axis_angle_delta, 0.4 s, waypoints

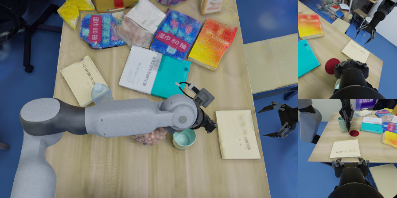R 403 -439 43, -2 60 -80, 100 3 0, 90. L 395 -251 77, 11 -54 -84, -78 -57 27, 0. Camera 141 -11 986, 36 0 -93, -1 -100 0

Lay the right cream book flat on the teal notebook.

right position: 0.0 0.0 0.0; rotation: 0.35 -0.73 -0.59 0.2
left position: 0.3 -1.2 -1.3; rotation: 0.93 0.36 -0.04 2.8
